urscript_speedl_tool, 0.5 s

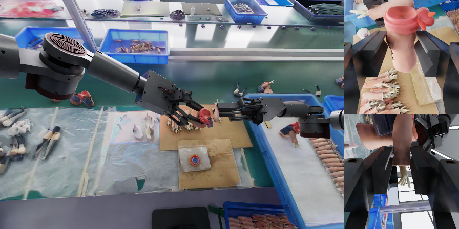R 170 365 251, -99 -8 -8, 8 -100 6, 19. L 100 363 228, 80 60 -1, -15 19 -97, 31. Camera 563, 4 85 53, 100 -4 0

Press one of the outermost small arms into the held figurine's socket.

speedl(in_tool([-0.003, -0.001, 0.007, 0.01, -0.04, 0.15]), a=5) # right
rq_move(255) # right
speedl(in_tool([0.000, 0.000, 0.000, 0.00, 0.00, 0.00]), a=5) # left
rq_move(255) # left
